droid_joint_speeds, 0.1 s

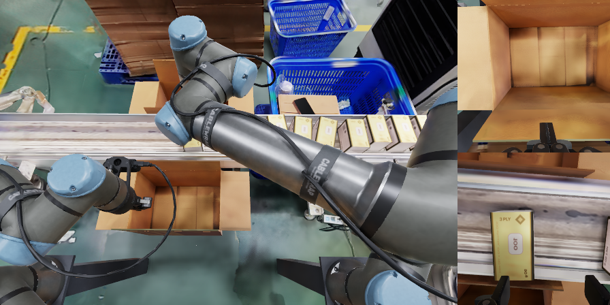R joints -36 -116 -80 -74 91 49, 490 -13 186, 0 0 -100, 9 -100 0, 75. L joints -124 -78 -132 -61 90 -34, 215 169 130, 1 0 -100, 0 -100 0, 0. Camera 99 -99 802, 40 0 -92, 1 -100 0

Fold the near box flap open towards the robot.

[0.08, -0.27, 0.22, 0.05, 0.00, 0.08, 0.15, -0.12, -0.28, -0.04, 0.28, -0.01, -0.13, 1.00]
